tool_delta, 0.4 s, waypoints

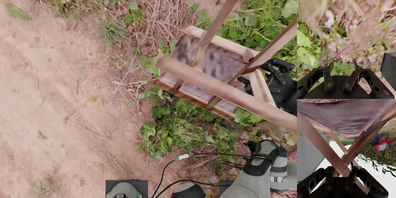R 255 459 90, -85 0 53, -53 0 -85, 55. L 512 966 -265, -13 99 4, -3 4 -100, 76. Camera 1055, -3 100 3, 100 3 0

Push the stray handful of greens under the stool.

R500500500500500500460 L503492503504498503501
